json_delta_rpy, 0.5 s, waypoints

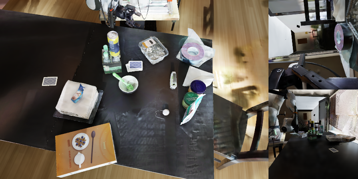R 317 0 192, 49 87 -7, -9 -3 -100, 88. Camera 1186 -33 950, -46 0 -89, -1 100 0

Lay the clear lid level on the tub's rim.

{"arm": {"position": {"x": -2.3, "y": 2.4, "z": 5.6}, "rotation": {"roll": -0.4, "pitch": 0.0, "yaw": -0.4}}}
